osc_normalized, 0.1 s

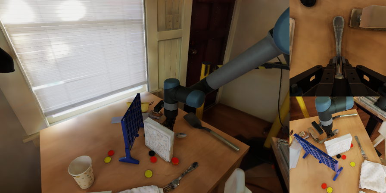R 604 -78 43, 0 0 -100, -7 -100 0, 9. Camera 424 532 591, 42 -78 -46, -89 -45 -6

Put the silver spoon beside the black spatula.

[-0.075, 0.004, 0.007, 0.002, 0.006, 0.181, 1.00]
